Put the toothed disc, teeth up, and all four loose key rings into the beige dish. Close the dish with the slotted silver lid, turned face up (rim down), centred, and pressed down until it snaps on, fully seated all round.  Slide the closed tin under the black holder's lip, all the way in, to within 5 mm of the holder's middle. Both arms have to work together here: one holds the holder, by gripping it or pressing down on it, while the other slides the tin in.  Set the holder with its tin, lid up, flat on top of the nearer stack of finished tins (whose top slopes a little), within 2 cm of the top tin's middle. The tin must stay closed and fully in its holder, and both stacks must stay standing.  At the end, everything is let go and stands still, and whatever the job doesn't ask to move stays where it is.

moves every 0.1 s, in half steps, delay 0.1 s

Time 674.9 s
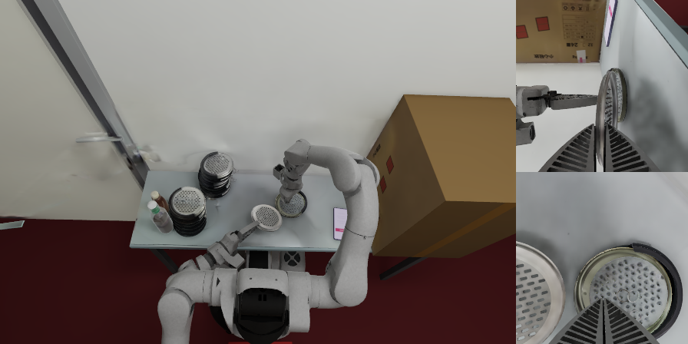C558 R543810399498600499576502565000e581673351 L510802369575517564488598487010e429771235

R491512495 L484498482
R493510496 L485496483
R493510496 L487496485
R493510496 L490496488
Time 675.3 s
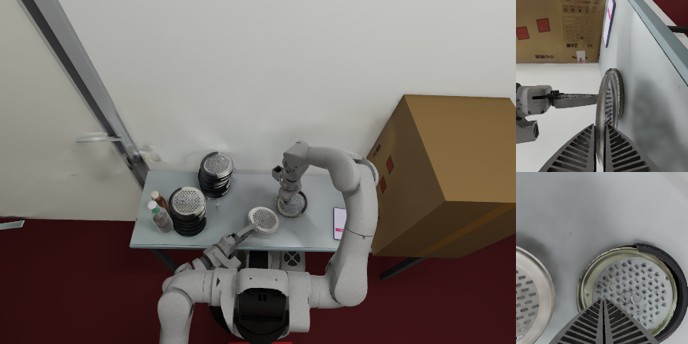C558 R542811398498600499576502565000e580673351 L507802367575517564488598487010e427769233

R493510496 L488496489
R493508496 L490496490
R493508496 L491496489
R494508497 L491496489
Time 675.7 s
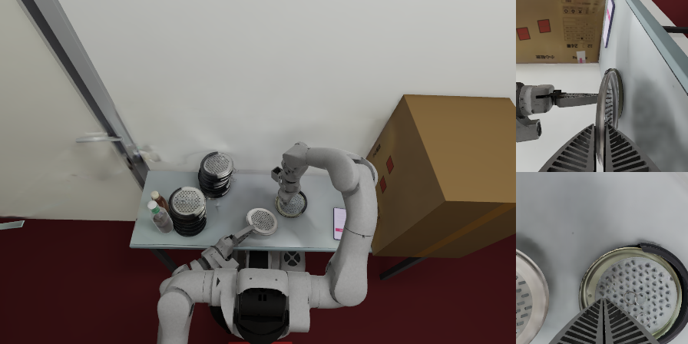C558 R541812397498600499576502565000e580673351 L505802365575517564488598487010e427767232

R496506499 L494496492
R496508499 L496496493
R496510499 L493496493
R494510497 L493496493
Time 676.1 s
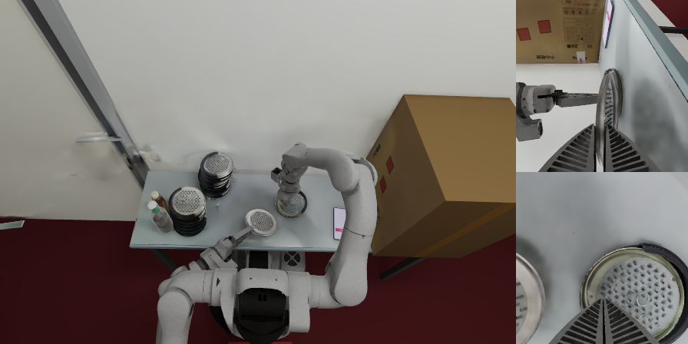C558 R540813397498600499576502565000e580674352 L504802364575517563488598487010e426766231

R496508499 L494498492
R496508499 L496496493
R496508499 L494498495
R496508499 L494498495
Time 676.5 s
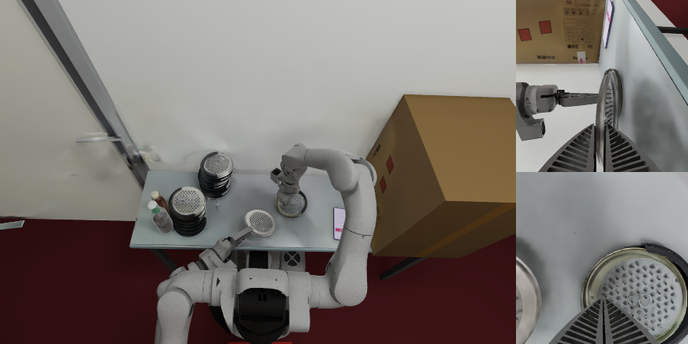C558 R540814397498600499576502565000e580674352 L503802363575517563488598487010e426765230

R496508499 L496496493
R497508500 L496498493
R497508500 L494498495
R497508500 L493498493
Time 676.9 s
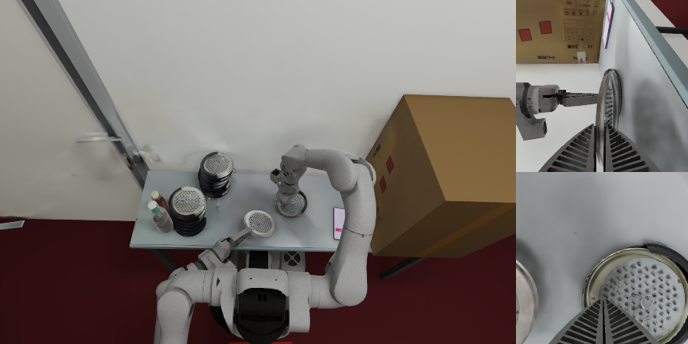C558 R540815397498600499576502565000e580675352 L503802363575517563488599487010e426764230

R497508500 L494498492
R497508500 L496498493
R499508499 L494498495
R499506499 L496498496
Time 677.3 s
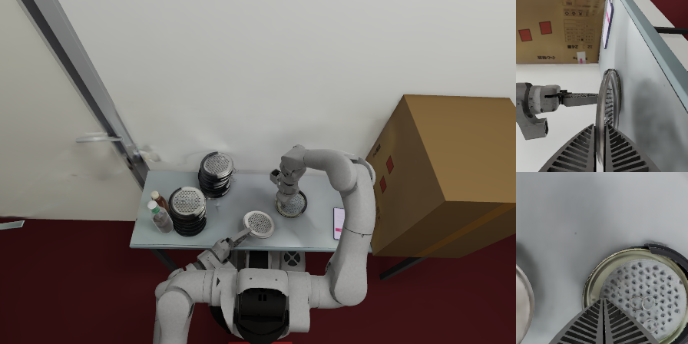C558 R540816397498600499576502565000e579675352 L502802362575517563488598487010e425764230

R499506499 L498498496
R499504499 L498498496
R499504499
hold
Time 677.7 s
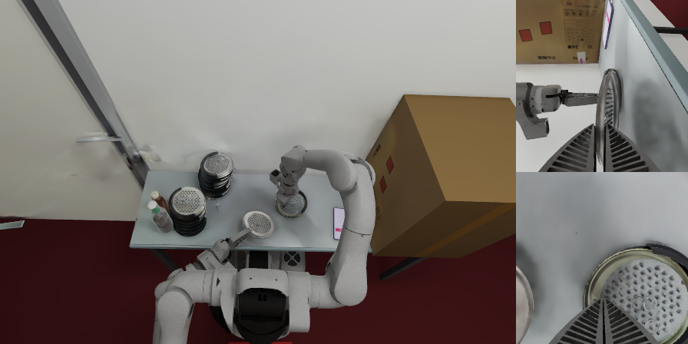C558 R539816396497600499576502565000e579675353 L502802362575517563488599487010e425763229

hold
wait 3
R496508493 L497498497
R490516485 L494498495
R490518482 L493500493
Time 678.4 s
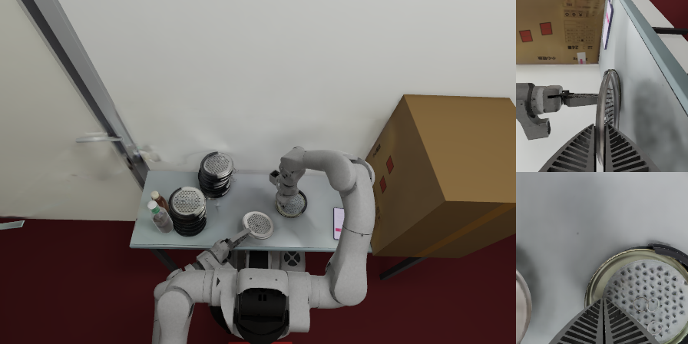C558 R538817396497600499576502565000e579675353 L501801361576517563488599487010e425763229

R494516489 L491500492
R497516497 L490502490
R494512495 L490502490
R491506492 L490504490
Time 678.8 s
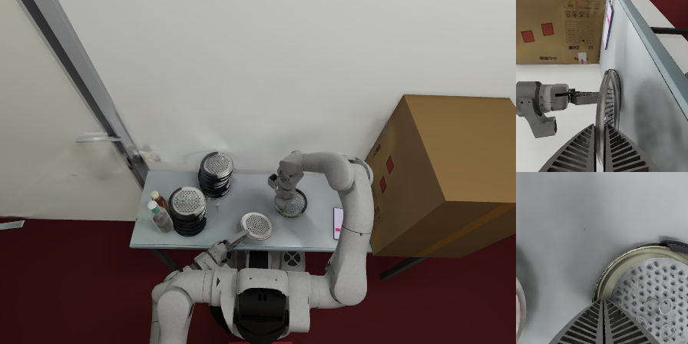C558 R537820394497600499576503565000e578676353 L499801359576517563488599488010e425761228

R486502489 L493502493
R483500489 L498504496e486492500
R480498489 Le487494502
R484496493
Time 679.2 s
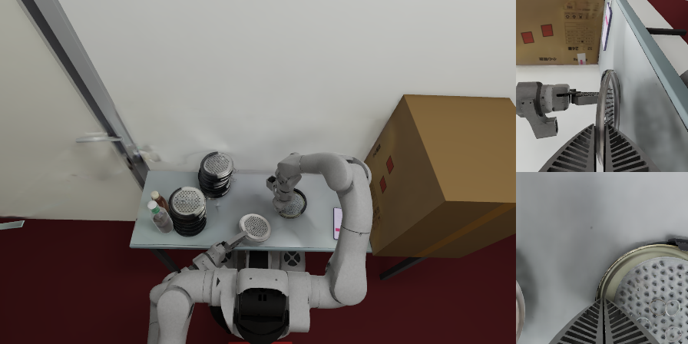C558 R535821391498600499576502565000e577677354 L498801358576517563488598488010e423760227

R486496495
R486496495
R484496493
R486496495
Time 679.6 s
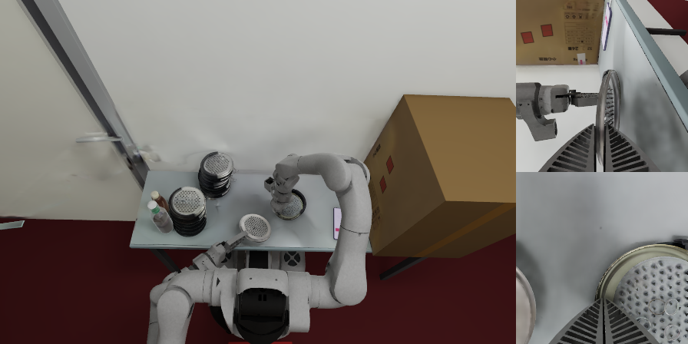C558 R533821390498600499576502565000e576676354 L498801358576517563488599488010e423759228

R487496496
R490496499
R490496499
R489496497
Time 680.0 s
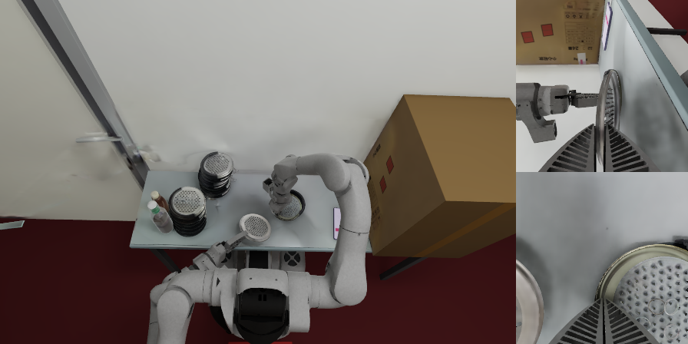C558 R532821389498600499576502565000e575676354 L498801358576517563488599488010e423759228

R489496497
R491496497
R491498497
R490498499
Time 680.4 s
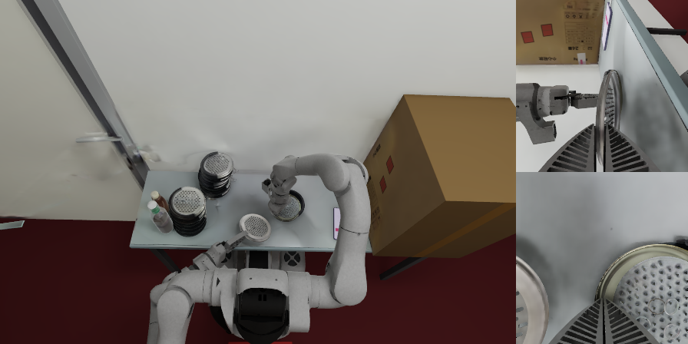C558 R531821388498600499576502565000e575676354 L498801358576517563488599488010e423759228

R490496499
R490496499
R491496497
R491496497
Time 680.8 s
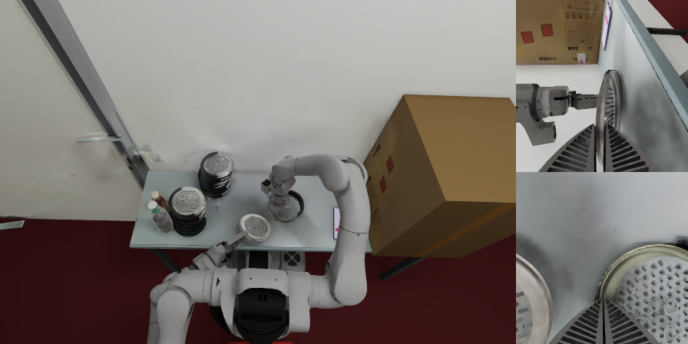C558 R530821387498600499576502565000e574676354 L498801358576517563488599488010e423759228

R492496500
R492496500
R492496500
R492496500
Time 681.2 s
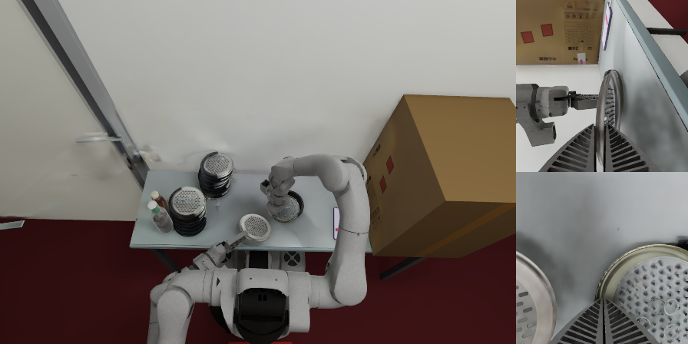C558 R529821387498600499576502565000e574675354 L498801358576517563488599488010e423759228

R491496497
R491496497
R494496500
R496496502
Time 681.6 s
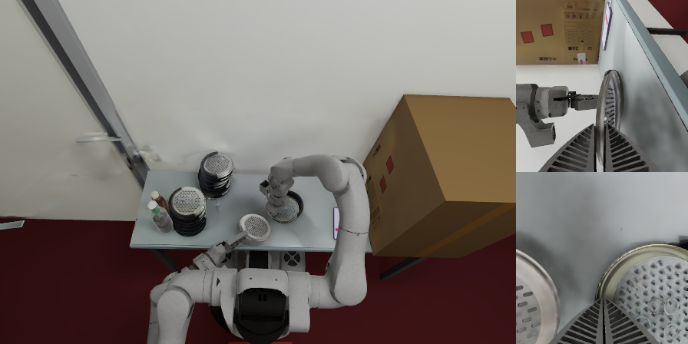C558 R528821386498600499576502565000e573675354 L498801358576517563488599488010e423759228

R496496502
R494496503
R494496503
R496498502
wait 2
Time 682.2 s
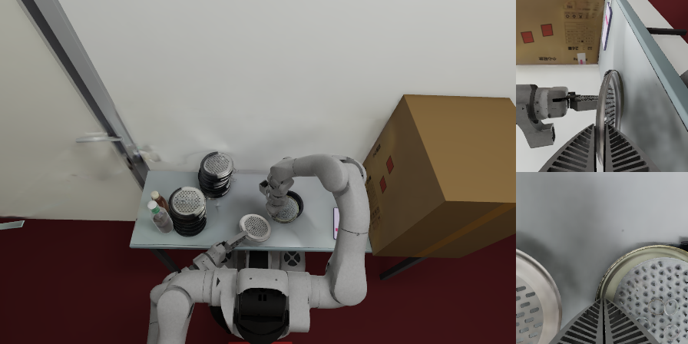C558 R528821386498600499576503565000e573675354 L498801358576517563488599488009e423759227

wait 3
R494500495 L493500496
R488500489 L487500490
R485500486 L484500488
R487500488 L484502488
R488500489 L485502486
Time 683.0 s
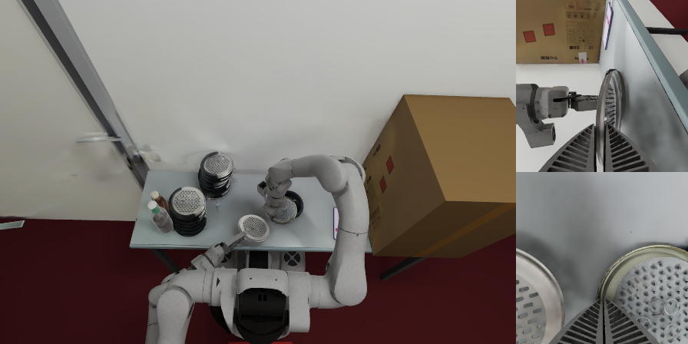C558 R525821385497600499576503565000e572675354 L496801357575516564489599488009e422758227

R493502490 L488504489
R493502490 L491504489
R493500490 L490502490
R493500493 L490502490e486486498
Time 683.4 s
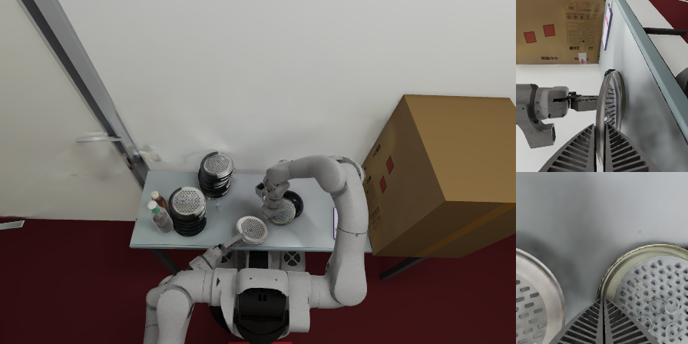C558 R523821383497600499576503565000e571674354 L494801355575516564489599488009e422756226

R493502493 L490502490e484486499
R493502493 L489502495
R496500493 L490502496
R497500494e509506503 L489500497
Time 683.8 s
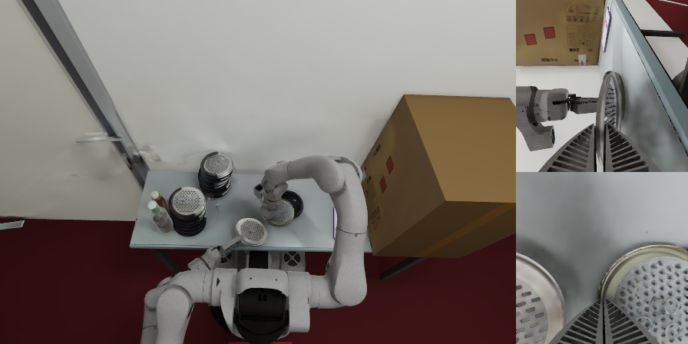C558 R522821382497600499576503565000e570674354 L494801354576517563489599487009e420754225

R497500494e510508504 L489502497
R498504490 L490502496
R500504489 L491502497
R498504490 L493502496
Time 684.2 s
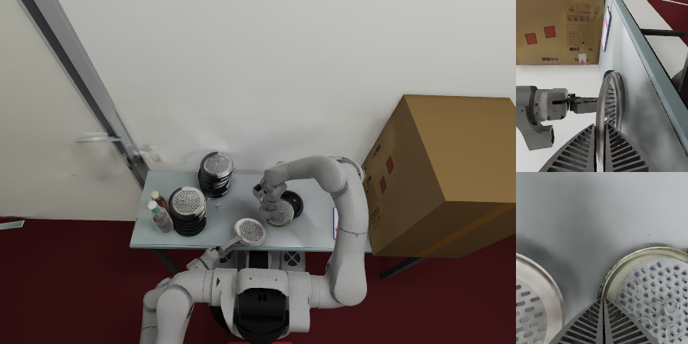C558 R521820382497600500576502565000e571675354 L492801353576517563489599488009e420753225

R497504492 L493500496
R497504492 L493502496
R497504492 L493500496
R498502493 L494502495
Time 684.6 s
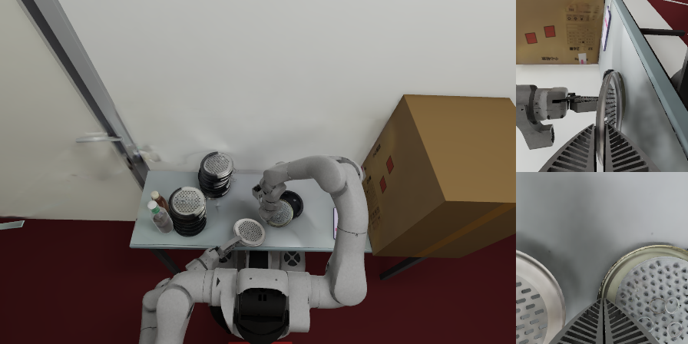C558 R520820381497600500576502565000e570675354 L491801353575517564489599488009e420753225

R498502493 L496502496
R498502493e510510504 L497502497
R497502494e510510504
R500504492
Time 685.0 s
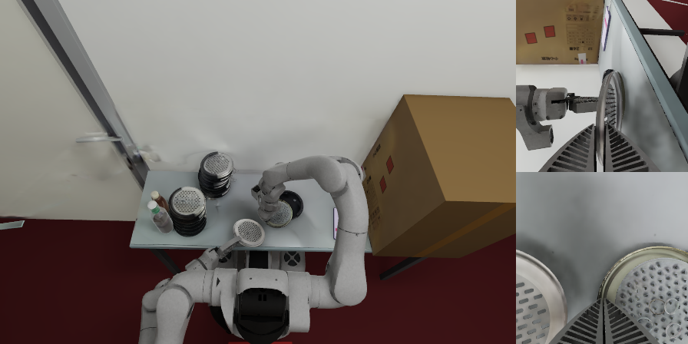C558 R519820380497600500576502565000e571675354 L491801353575517564489599488009e420752224

R500504492
R501504493
R503504494
R503504494
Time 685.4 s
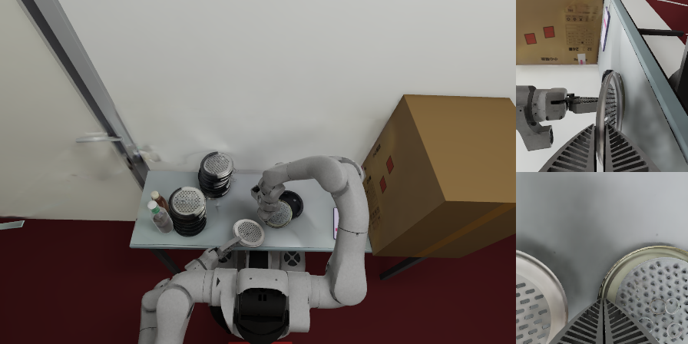C558 R519820380497600500576502565000e571676354 L491801352576517563488599488009e419752224

R503504494
R503502494
hold
hold
hold
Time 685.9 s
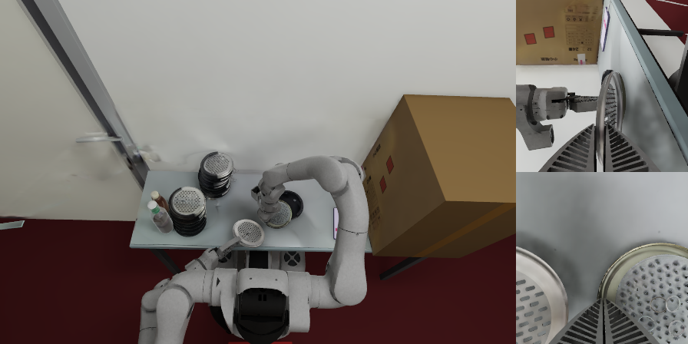C558 R519821379497600499576502565000e571676354 L491801352576517563488599488009e419752224

hold
R501494501 L491494492
R503486503 L483490486
R502484504 L484488482
R487490496 L494492489
R477496489 L501496496
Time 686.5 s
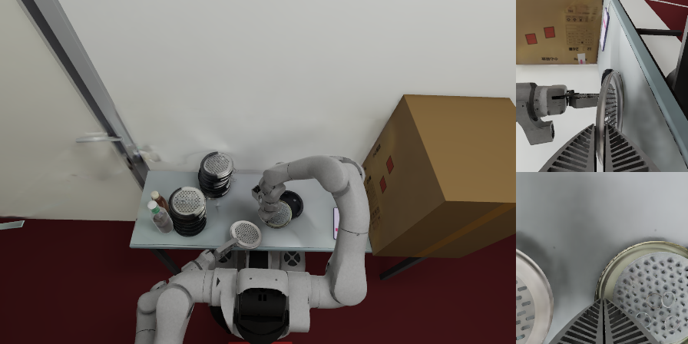C558 R520819379498600499576502565000e571675354 L488800350575517563488598487009e419749223

R476500488
R477500489 Le489494503
R486500495e500506503 Le489494503
R493506499e507512507
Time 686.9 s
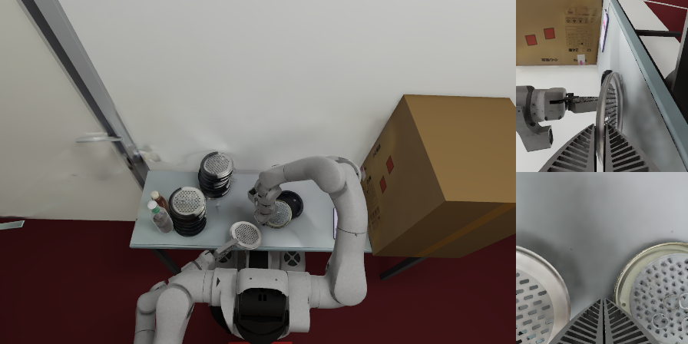C558 R515819376498600499576503565000e569675354 L488800350576518563487598487009e418748223

R497516497 L501496501
R494518497
R494518500
R499512501
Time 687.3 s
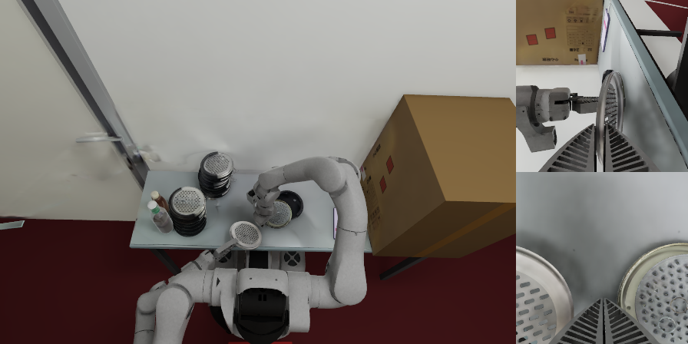C558 R514822375497600499576503565000e570677355 L488800350576517563488598487009e418748223

R504506507
R509502511e516512504
R510502512e518512504
R507500510
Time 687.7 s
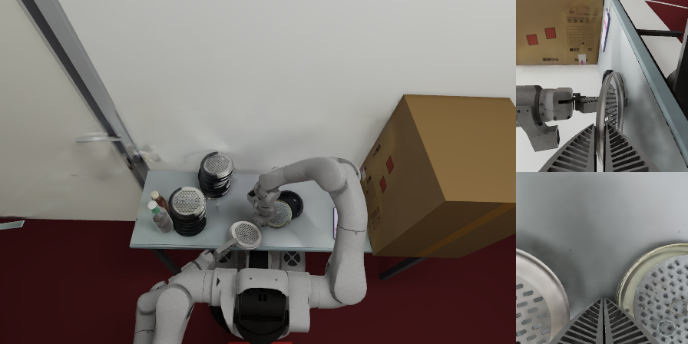C558 R515823376498600499576502565000e570679356 L488800350576517563488598487009e418748223

R507500510
R507500507
R507500507
R507500507
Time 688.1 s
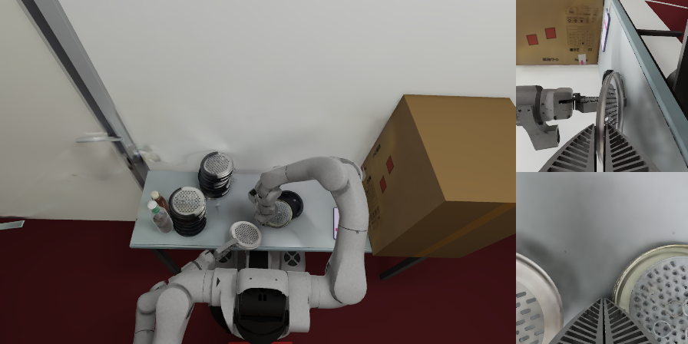C558 R516823377497600499576503565000e572680356 L488800350576517563488598487009e418748223

R507500507
R507500507e514510502
R506500505e514510502
R504500504
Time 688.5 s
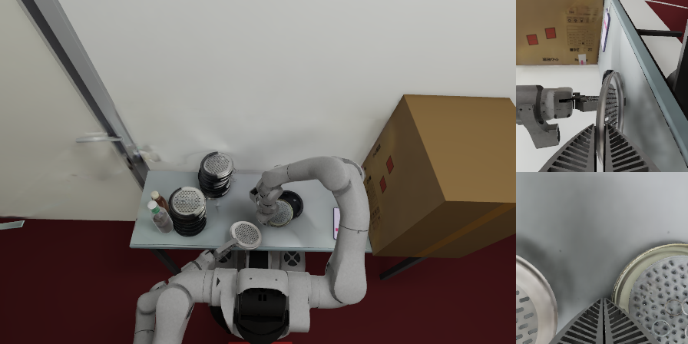C558 R517823378498600499576503565000e573680356 L488800350576517563488598487009e418748223

R504500507
R504500507
R506500505
R506500505
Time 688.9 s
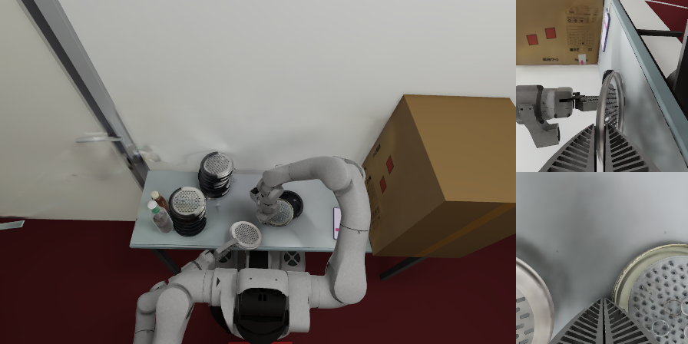C558 R518822379498600499576502565000e574681357 L488800350576517563488598487009e418748223

R506500505
R506500505
R506502505
R506502505e511508503
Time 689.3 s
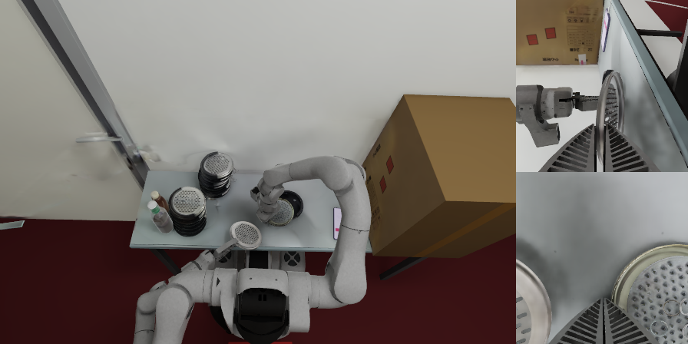C558 R518822379497600499576503565000e575681357 L488800350576517563488598487009e418748223

R504500504e510508501
hold
hold
hold
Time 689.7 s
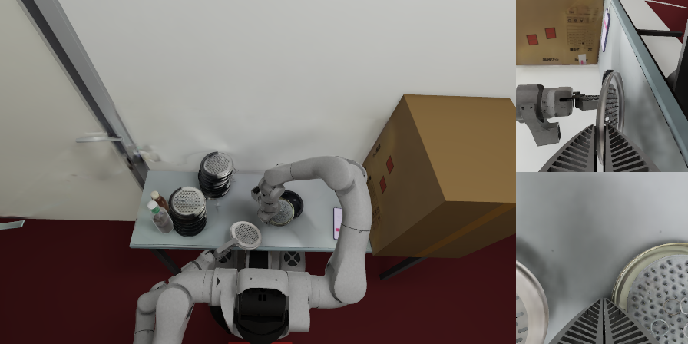C558 R519822380497600499576503565000e576682357 L488800350576517563488598487009e418748223

hold
hold
hold
R499488499 L500498500505500494492
R499476499 L500496500511500488492
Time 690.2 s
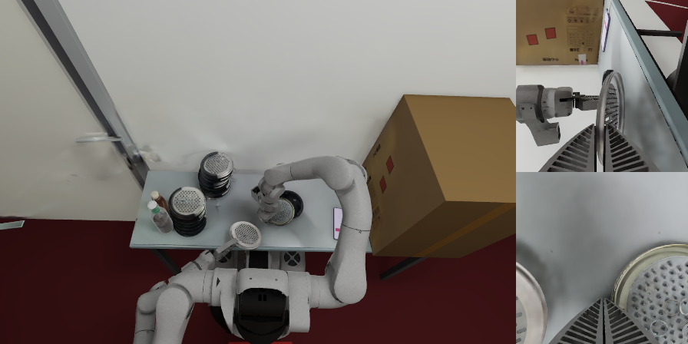C558 R519822380498600499576503565000e576682357 L488799350576516563489599488009e418748223

R499468499 L499502501512500487492
R499480499 L499502501507500493492
R504482504 L500504503
R510478507 L501504501
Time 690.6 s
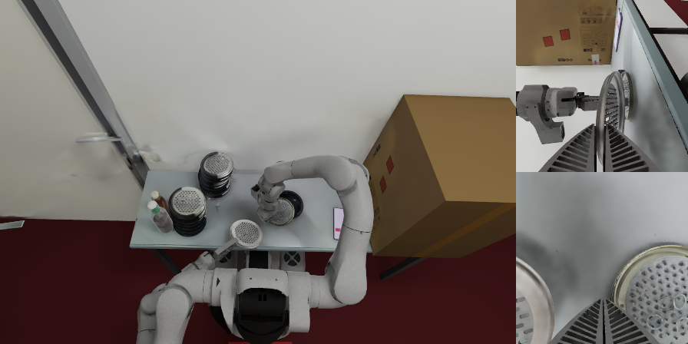C558 R519818380498600499576502565000e577679355 L488798350577507564496600495009e418752225

R512472511 L503504503
R512470514 L503504503
R512472514 L503504503
R512472514 L503504503
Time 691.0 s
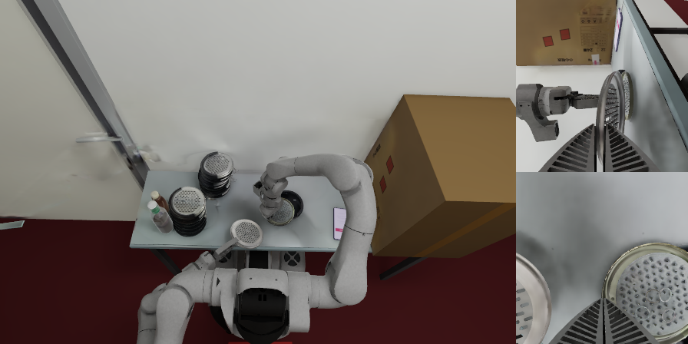C558 R522814381498600499576502565000e578677354 L488799350577507564496600495009e419752225

R509476511 L503502503
R512486514 L512502511
R515492517 L519502518
R518494519 L520498522
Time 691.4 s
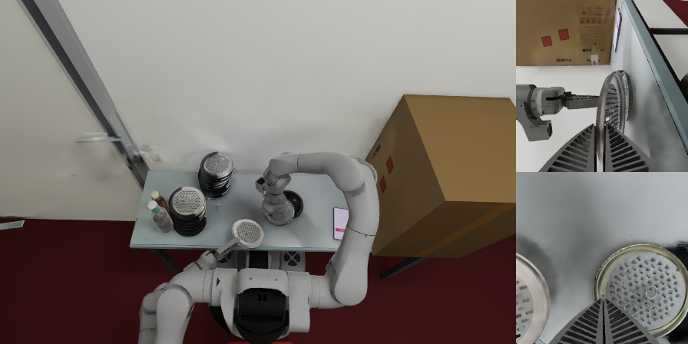C558 R524810384498600499576502565000e580676353 L490799351577507564496600494009e419753225

R520496519500498500500 L522498523
R522498518 L522498523
R522500515 L522498523
R523500516 L522500523
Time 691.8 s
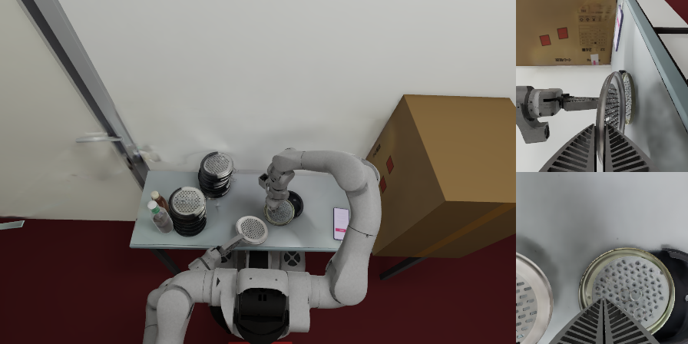C558 R528809388498600500575502567000e582677353 L495799355577507564496600494009e420757227

R520500514 L518498522
R519498515 L518498522
R520498516500498500500 L520498522
R523500516 L520498522
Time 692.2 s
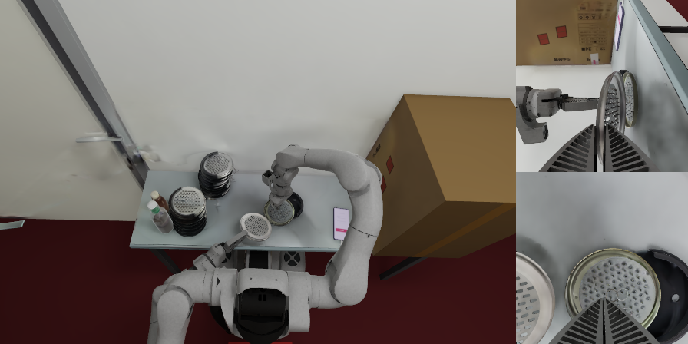C558 R531809392498600500575502567000e584678353 L498799358577507564496600494009e421761229

R520500514 L520498522
R520498516 L522498523
R520498516499500501500 L521498525
R520500516 L519498524
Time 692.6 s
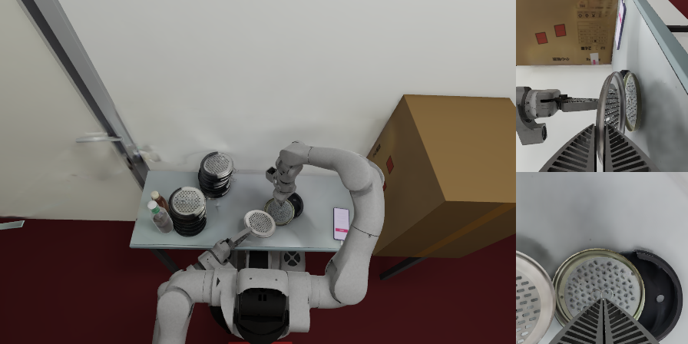C558 R536808396498600500574501568000e586680353 L503799363577507564496600494009e423765232

R517500514 L518498522
R509500505 L509500514
R509498505499498501500 L502500507
R510498510
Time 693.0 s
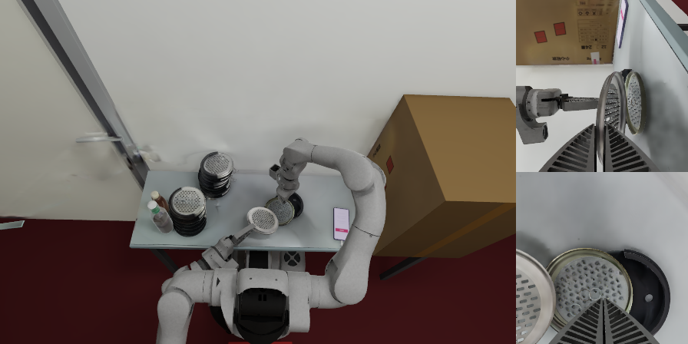C558 R539808399498600500573502568000e588681353 L506799366577507564496600495009e424768234

R510498510
R509498508
R509498508
R509500508
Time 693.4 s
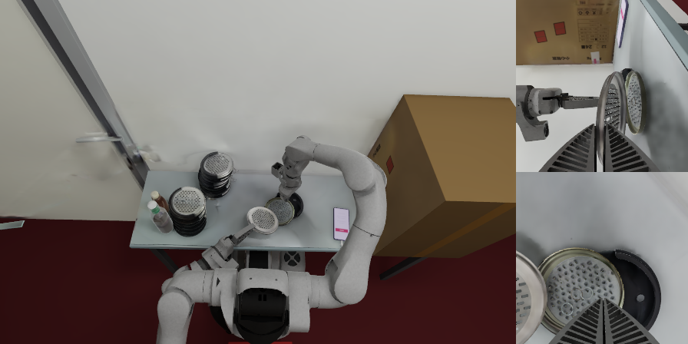C558 R542807401498600500573502568000e589682353 L506799366577507564496600495009e424768234

R507500507e493492499
R506500505500498500500e493490499
R505496510
R503496508
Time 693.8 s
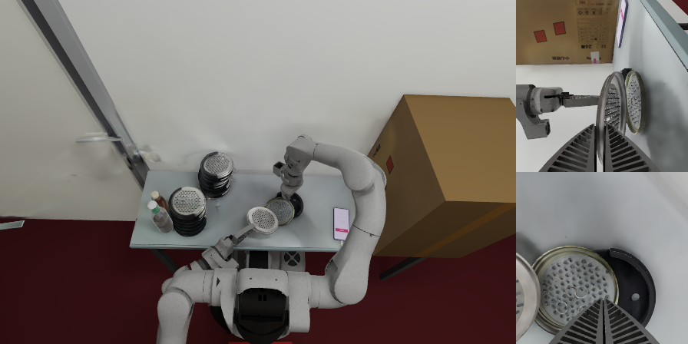C558 R543808402498600499572502569000e589682353 L506799366577507564496600495009e424768234

R503496508
R504496507
R506498503
R504500501
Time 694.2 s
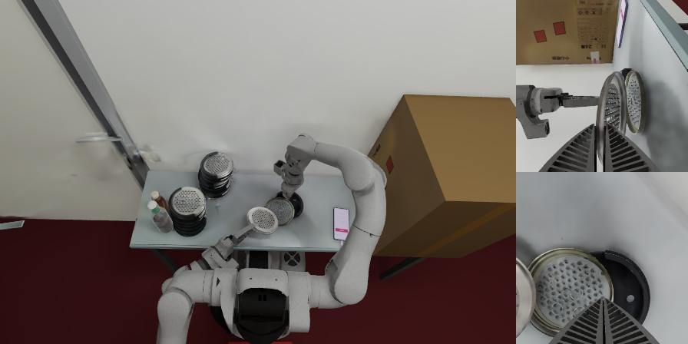C558 R544807404498600500572502569000e589682353 L506799366577507564496600495009e424768234

R504500501
R504500501e492492500
R504500501e490490499
R500496508
